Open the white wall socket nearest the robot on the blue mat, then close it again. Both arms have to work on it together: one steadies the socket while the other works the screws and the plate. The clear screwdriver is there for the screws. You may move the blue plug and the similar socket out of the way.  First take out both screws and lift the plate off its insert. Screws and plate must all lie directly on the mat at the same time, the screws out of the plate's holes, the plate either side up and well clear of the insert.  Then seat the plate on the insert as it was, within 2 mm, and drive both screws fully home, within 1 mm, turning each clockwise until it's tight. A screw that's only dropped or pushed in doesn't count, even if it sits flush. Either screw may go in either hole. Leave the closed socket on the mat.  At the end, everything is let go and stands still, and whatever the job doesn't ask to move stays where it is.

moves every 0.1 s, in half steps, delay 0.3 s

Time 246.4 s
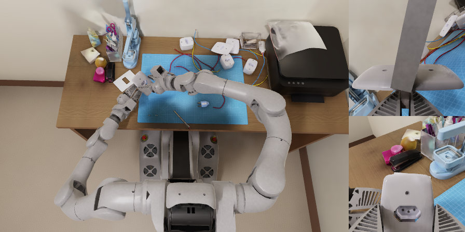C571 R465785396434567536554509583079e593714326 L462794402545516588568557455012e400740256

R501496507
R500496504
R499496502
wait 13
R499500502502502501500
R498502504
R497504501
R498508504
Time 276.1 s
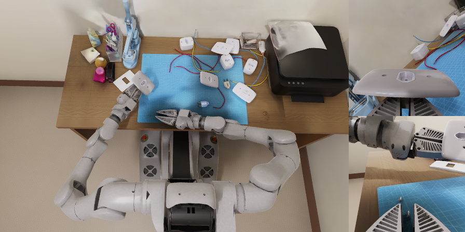C571 R482812361408529527528499596016e616740293 L462794402545516588568557455012e400740256

R502506501
R502506501
R502506501
R502506501
R502506501
R502506501
R502506501
R502506501
R502506501
R502506501
R502506501498500499495
R502506501498500499495
R502506501498502499495
R501506498498500499495
R501506498498500499495
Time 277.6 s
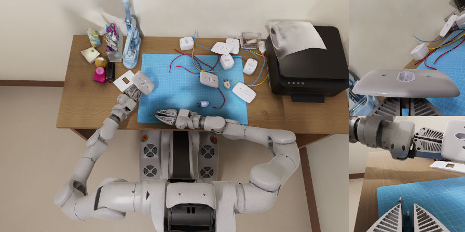C571 R482812361408529527528499596013e616740293 L462794402545516588568557455012e400740256

R501504498498500499495
R501504498
R503506499
R503506499
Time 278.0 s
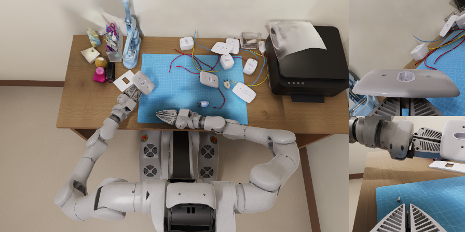C571 R482811362408529527528499596002e616741293 L462794402545516588568557455012e400740256

R503506499
R503506499501500498509
R503506499
R503506499
R503506499
R503506499
R503506499
R503506499
R503506499
R503506499
R503506499
R503506499
R503506499
R503506499
R503506499500500500517
R503506499500500500517
R502506501501500498510
R505504504
R505504504
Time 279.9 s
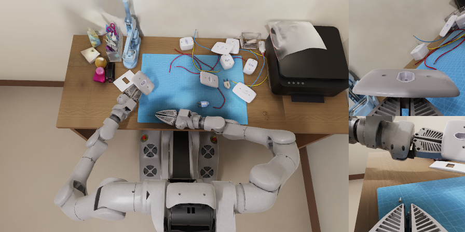C571 R482811361408529527528500596007e616741293 L462794402545516588568557455012e400740256

R504506506
R504506506
R504504506
R504504506
R505506504
R505506504
R504504506
R504504506
R505506504
R505506504
R504504506
R504504506
R505506504
R505506504
R509490504
R514476502
R516478503
R512484503
